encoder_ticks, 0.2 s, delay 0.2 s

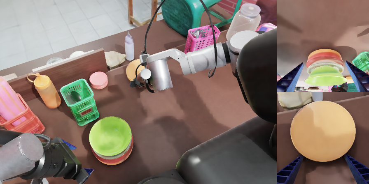R joints -88 -24 91 -66 -52 62 1, 548 -54 20, 57 -12 -81, -20 -98 0, 100. L joints 109 115 88 -112 125 41 -20, 302 315 88, 11 -36 -93, 95 30 0, 100. Camera 25 242 783, 52 -26 -81, -44 -90 0
1043,1780,3081,1299,1454,2750,2065,100,3292,3359,3050,778,3471,2516,1819,100

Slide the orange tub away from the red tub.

1001,1719,3063,1157,1441,2827,2116,101,3292,3359,3050,778,3471,2516,1819,101
